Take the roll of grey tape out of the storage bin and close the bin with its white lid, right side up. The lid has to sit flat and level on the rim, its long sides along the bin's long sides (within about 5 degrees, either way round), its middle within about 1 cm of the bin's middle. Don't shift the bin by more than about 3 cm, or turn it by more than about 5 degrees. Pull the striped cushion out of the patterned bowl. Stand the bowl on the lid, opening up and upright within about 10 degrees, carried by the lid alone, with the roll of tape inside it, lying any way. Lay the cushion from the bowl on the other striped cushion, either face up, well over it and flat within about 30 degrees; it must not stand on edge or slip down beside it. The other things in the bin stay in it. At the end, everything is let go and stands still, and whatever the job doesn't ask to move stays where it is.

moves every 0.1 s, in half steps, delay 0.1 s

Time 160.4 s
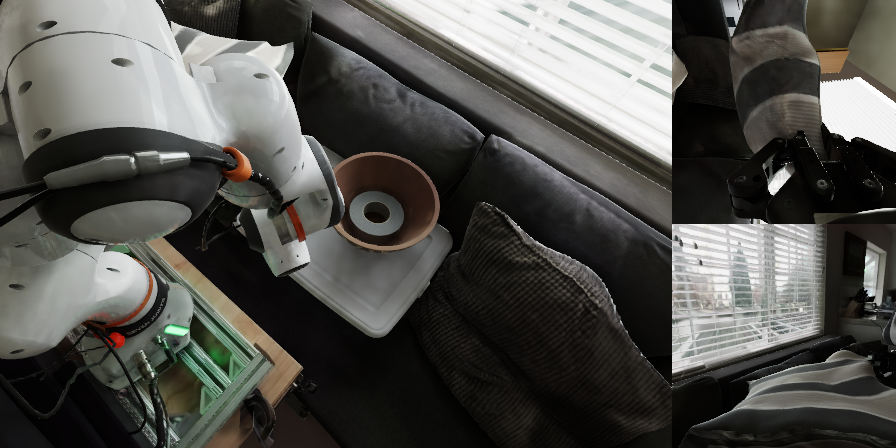C563 R442654390458487590510401491022e459547300

R479516508499496494490
R486514505499496494490
R488514503499498492490
R490514501499496492490
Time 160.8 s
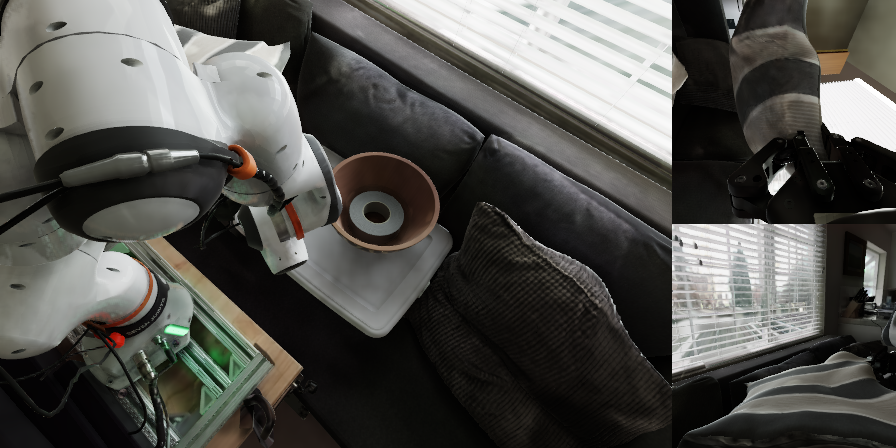C563 R441655391457487589510401491022e459547301

R488514501499496494490
R490510501498496496490
R492506501
R494504499
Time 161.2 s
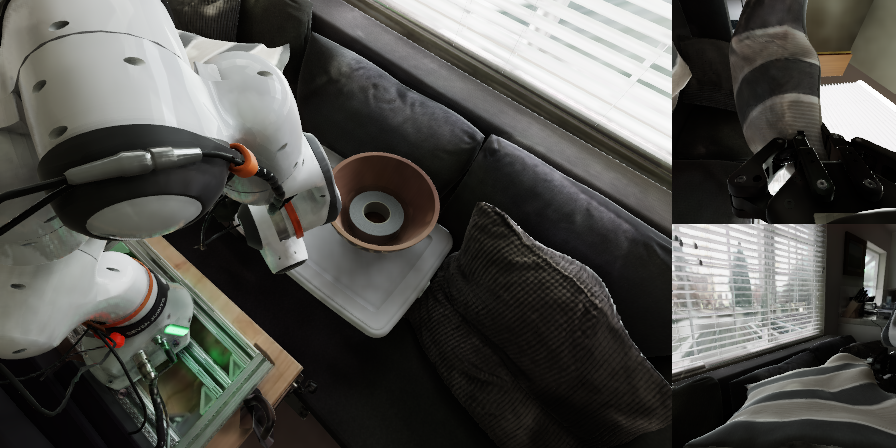C563 R440656391456489589508401492022e460547301

hold
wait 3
R494508505
R485516513
R466532527
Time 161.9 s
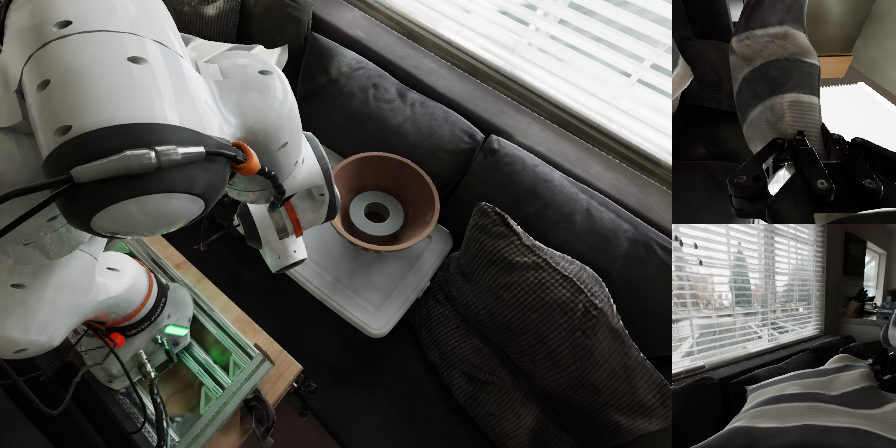C563 R439657391455490589507401492022e460548302

R452546542500496502490
R450550548
R445556553
R447558556500498502490
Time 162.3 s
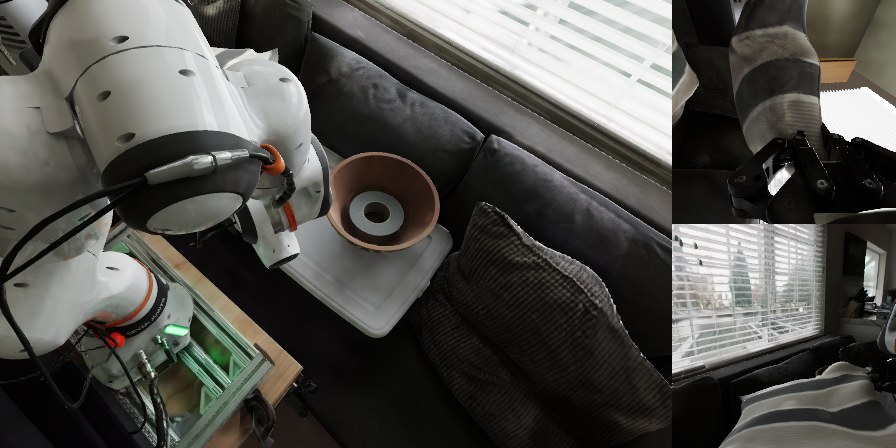C563 R432663395453490588507401493022e465553305

R445560557
R447566556500500504490
R447570556
R451570552500500504490
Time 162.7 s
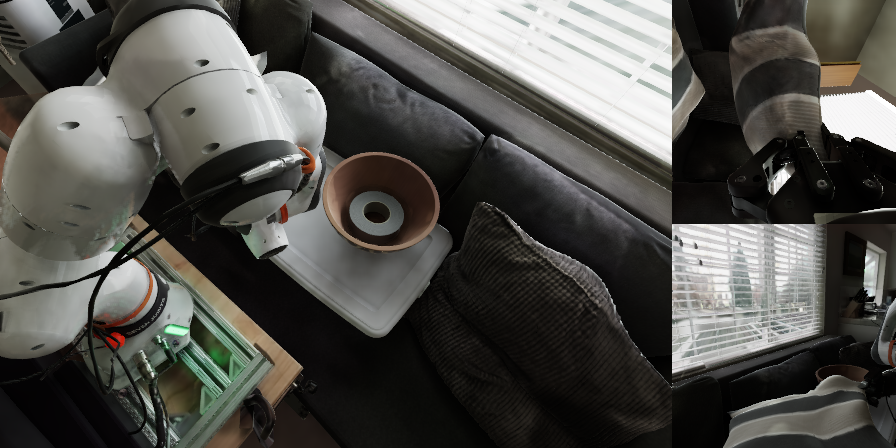C563 R423671403452490587508401493022e472563312

R462580545
R473588538
R481592531
R490600521
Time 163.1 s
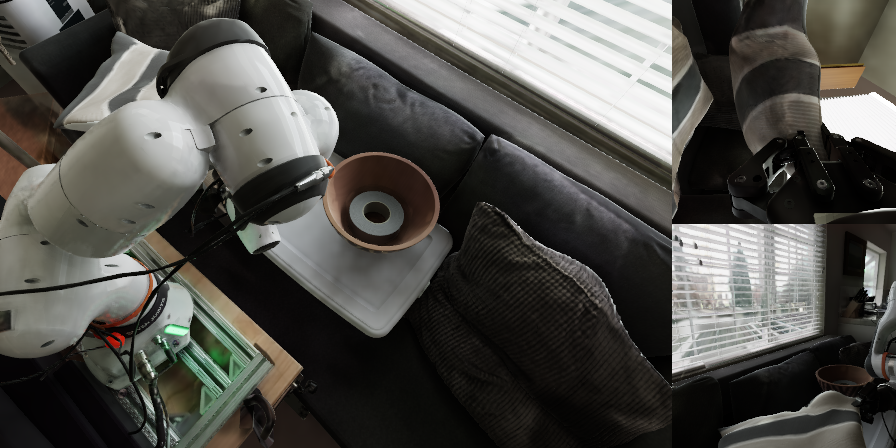C563 R417681409451490586509401493022e477576318

R495606516
R497590510
R495582506
R494576501
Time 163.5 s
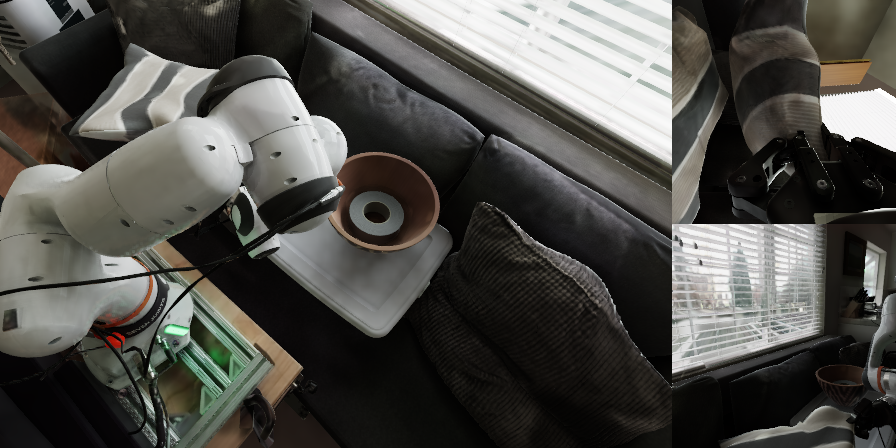C563 R417695412453490588509401494022e481590322

R492560497
R490544495502494500490
R489524493502492500490
R489514491500492498490
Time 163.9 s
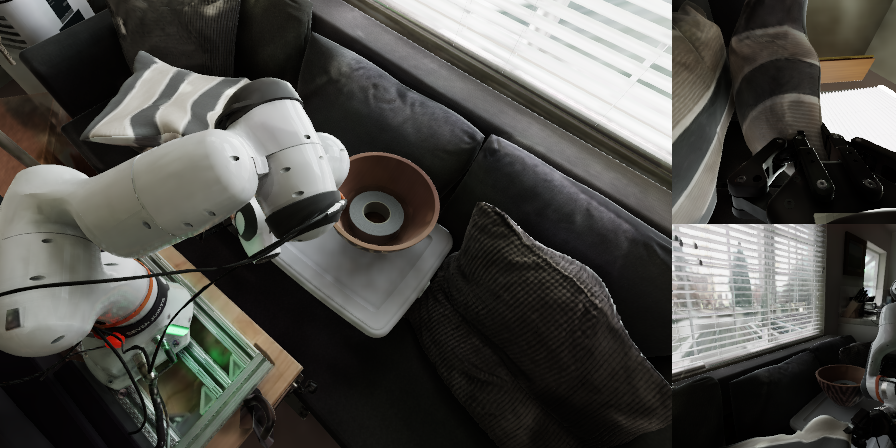C563 R417703413454490588510401494022e482598324

R489512487500492498538
R489510487498492498538
R489508487498492498538
R489514485496494498530
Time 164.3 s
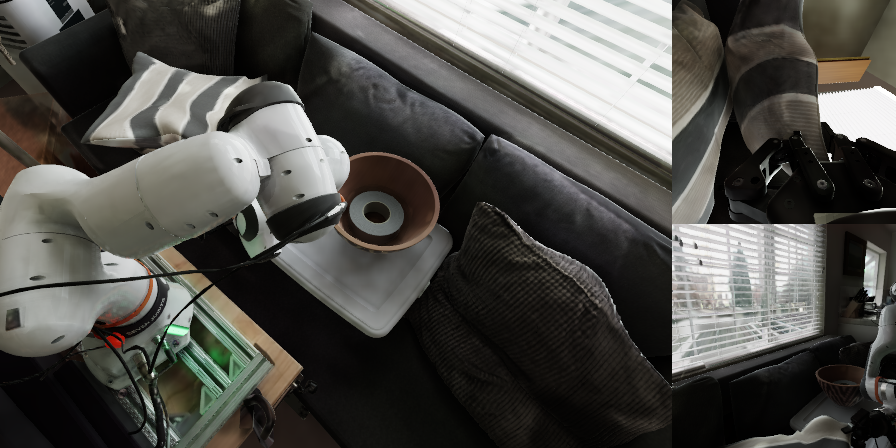C563 R417703413454488588510401492034e482600324

R493516487496494498521
R497516488496496498513
R499514492
R500508496
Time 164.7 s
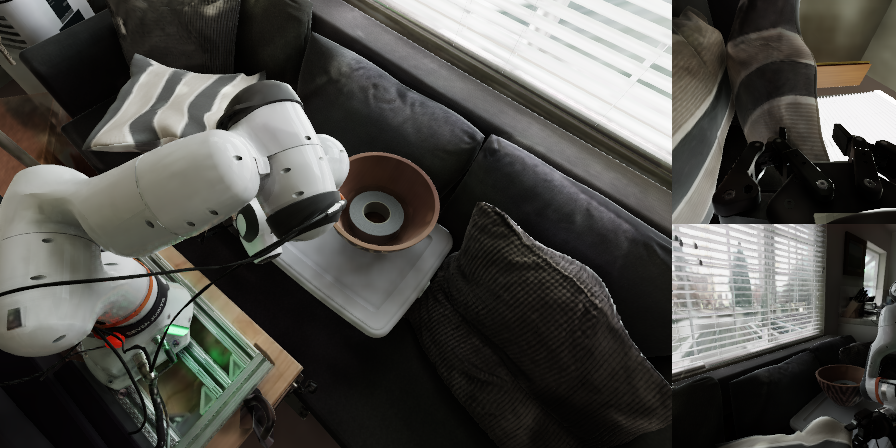C563 R416704412452488587509401492060e482600325

R500504498
hold
hold
hold
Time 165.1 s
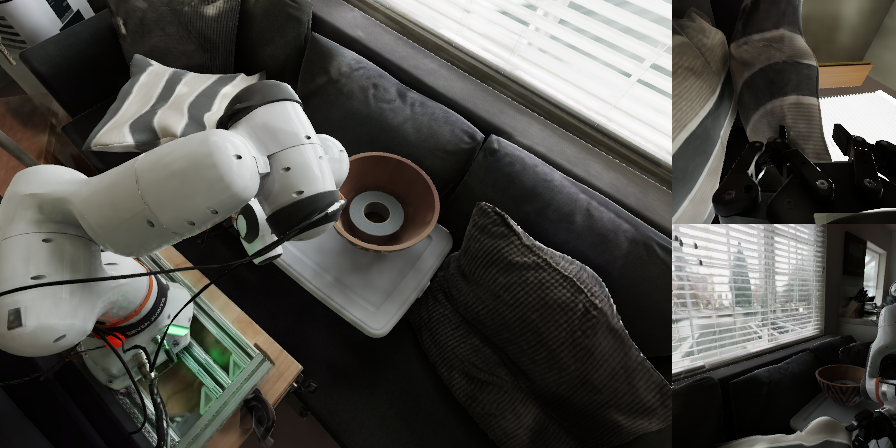C563 R416704412451489587509401493060e482600325

hold
hold
R507498491496500500505
R514496479494500497505
R528492452488500495516
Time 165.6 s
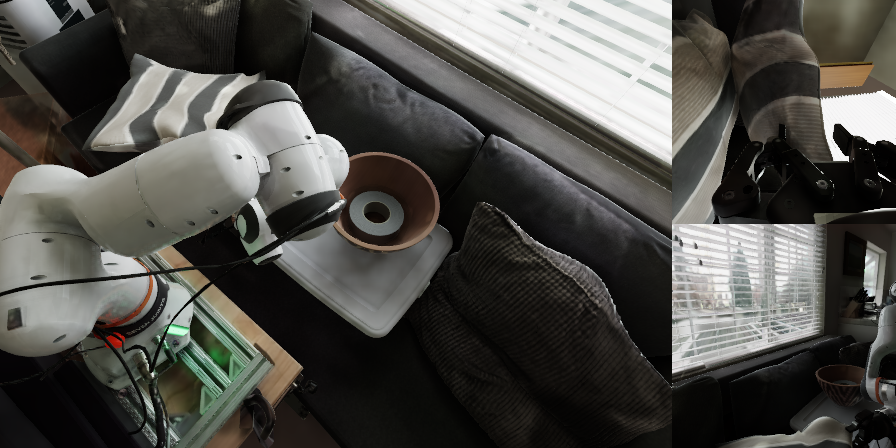C563 R416705411451490587509401494063e482599325

R540484429485500493512
R543476423485500493510
R549454418481500490511
R551436416477500488509
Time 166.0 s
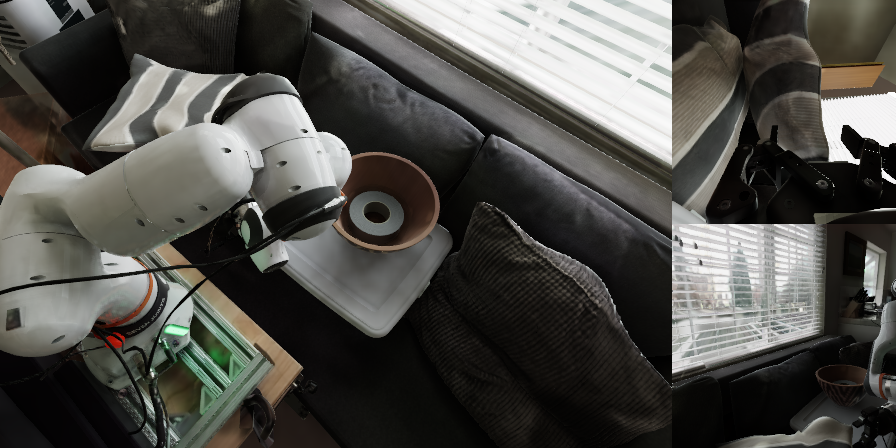C563 R420706404450497587506400500078e482593322

R542400433475500486509
R531370448475498486500
R519348466473498484500
R512336479471500483500
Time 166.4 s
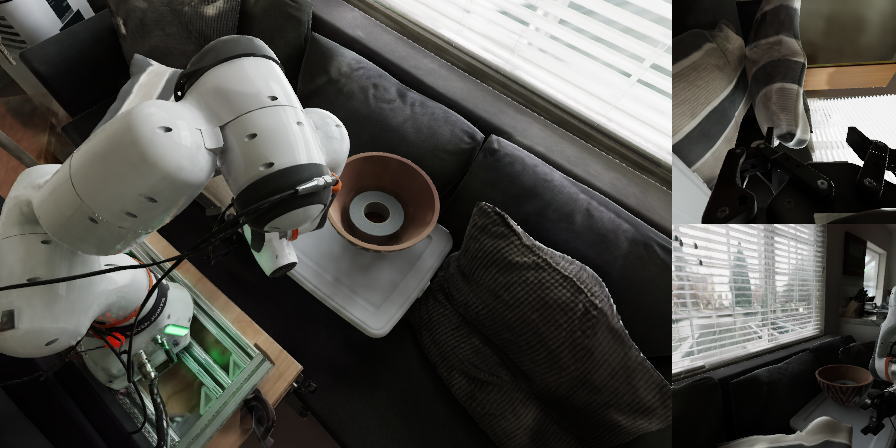C563 R427698396450506586502400508088e479578317

R508340483471502481500
R506348480471502481500
R506382474475504484500
R506412472479506486500
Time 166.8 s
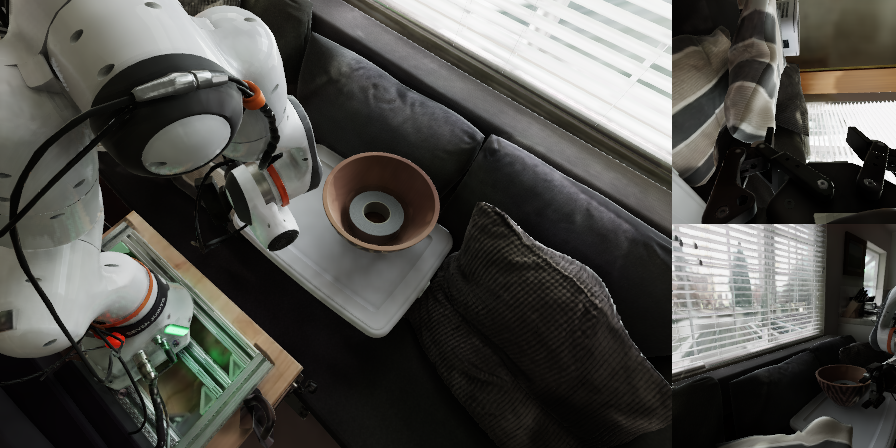C563 R428676397448517584496402518088e458548314

R506450474485508489500
R504474480491508493500
R501490488496508498500
R503496494498508500500
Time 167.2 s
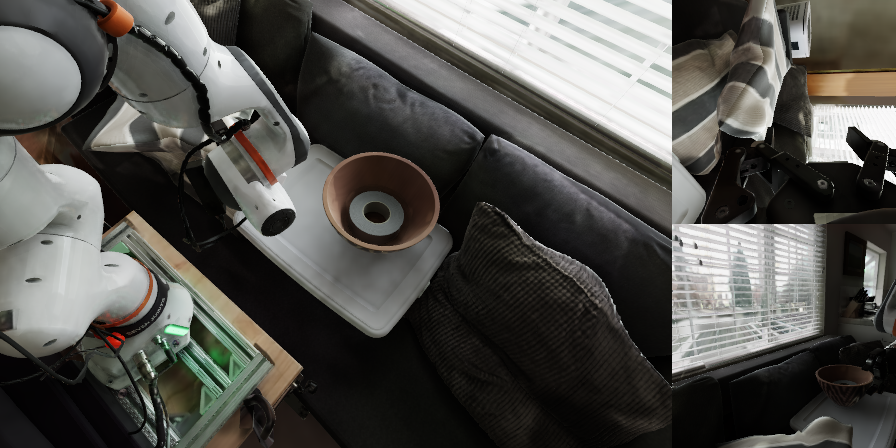C563 R429666394448527581490404526088e436535311

R502498498500508500500
R504498498500508500500
R502498498500506500500
R502498498
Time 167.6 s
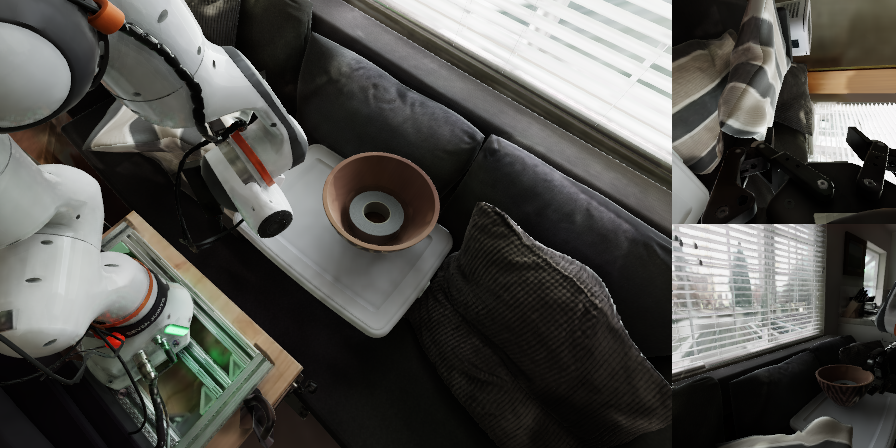C563 R429666394449527582491404527088e435534311

R504496498
R504498498
R504498498
hold
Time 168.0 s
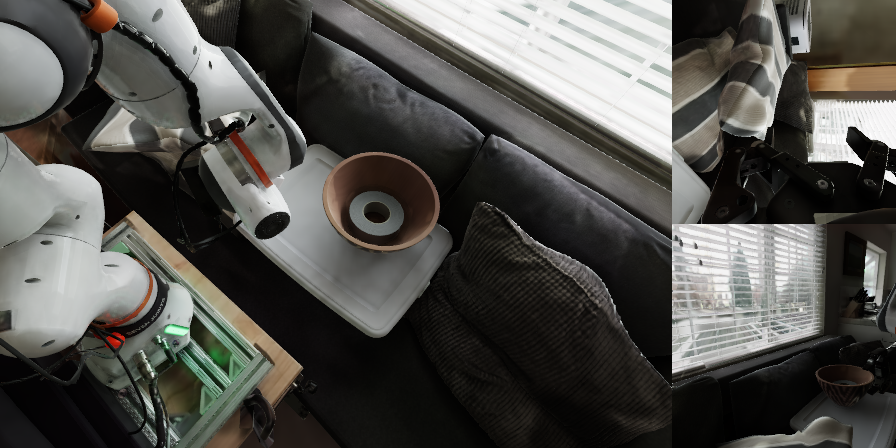C563 R429665394451528583491404527088e434534311

hold
hold
hold
hold
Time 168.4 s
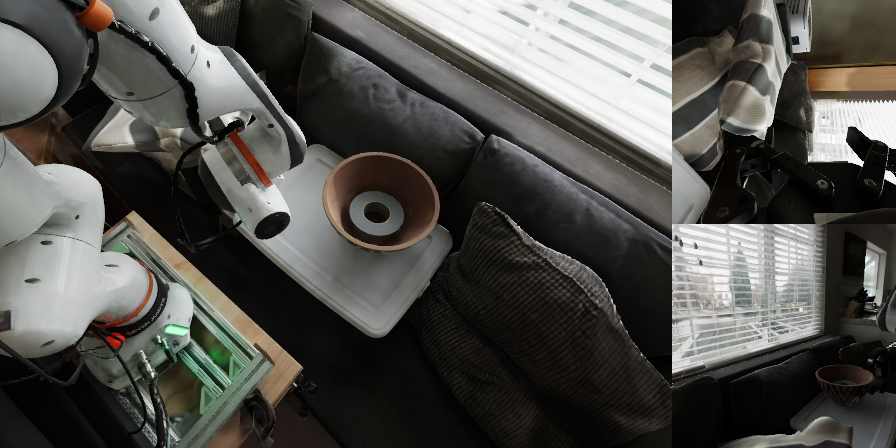C563 R430665394451528583491404527088e434534311

hold
hold
hold
hold
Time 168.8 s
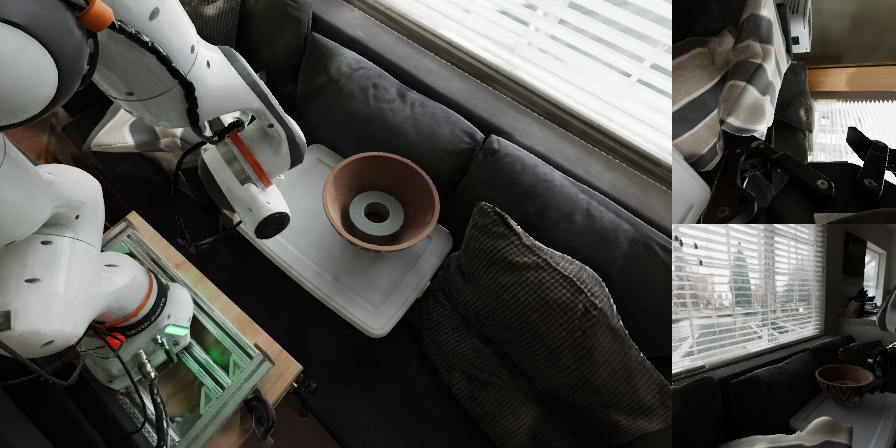C563 R430665394451528583491404527088e434534311

hold
hold
hold
hold
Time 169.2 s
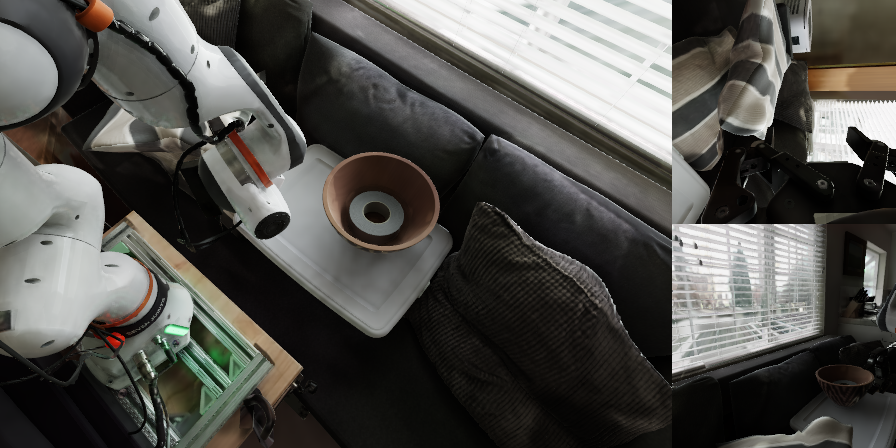C563 R430665394451528583491404527088e434534311

hold
hold
hold
hold
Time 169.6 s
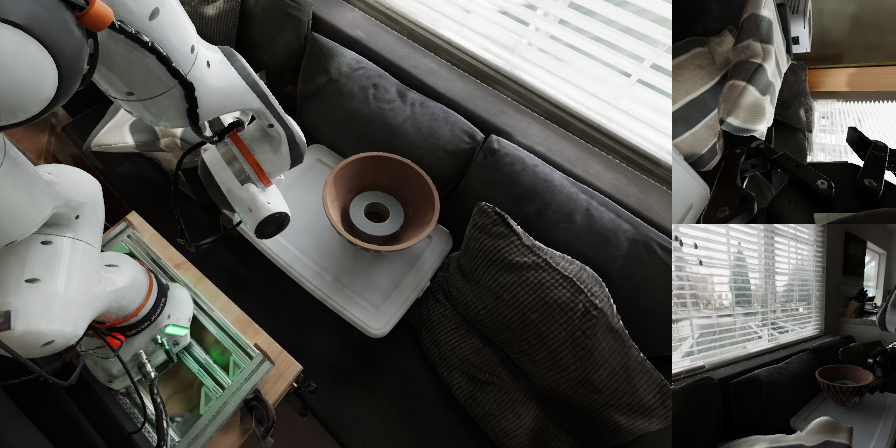C563 R430665394451528583491404527088e434534311

done
